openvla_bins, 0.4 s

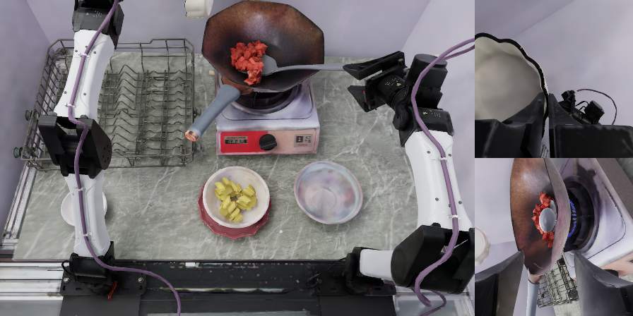R 266 -186 861, -25 -58 78, 35 70 63, 53. L -106 -396 782, 82 -54 16, 19 0 -98, 6. Camera 956, 4 -48 -87

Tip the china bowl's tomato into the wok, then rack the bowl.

128 128 128 128 128 128 154 95 144 135 139 92 139 0
